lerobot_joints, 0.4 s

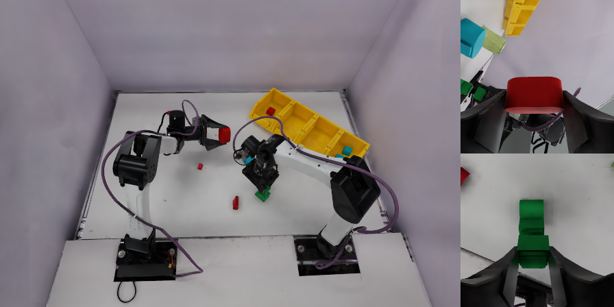R joints 43 98 71 -57 -1 0, 209 -105 74, 5 7 -100, 69 -73 -2, 31. L joints -13 122 66 31 63 -100, 408 42 128, 20 -96 -19, 56 -5 83, 63. Camera -159 38 931, 51 -2 -86, -2 -100 1
{"right_j1.pos": 42.5, "right_j2.pos": 98.2, "right_j3.pos": 70.8, "right_j4.pos": -57.5, "right_j5.pos": -1.3, "right_j6.pos": -0.2, "right_grip.pos": 33, "left_j1.pos": -13.4, "left_j2.pos": 121.6, "left_j3.pos": 65.6, "left_j4.pos": 31.3, "left_j5.pos": 63.2, "left_j6.pos": -100.4, "left_grip.pos": 67}

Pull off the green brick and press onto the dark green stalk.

{"right_j1.pos": 43.2, "right_j2.pos": 99.2, "right_j3.pos": 70.8, "right_j4.pos": -58.2, "right_j5.pos": -0.3, "right_j6.pos": -0.6, "right_grip.pos": 0, "left_j1.pos": -13.4, "left_j2.pos": 121.6, "left_j3.pos": 65.6, "left_j4.pos": 31.3, "left_j5.pos": 63.2, "left_j6.pos": -100.4, "left_grip.pos": 23}
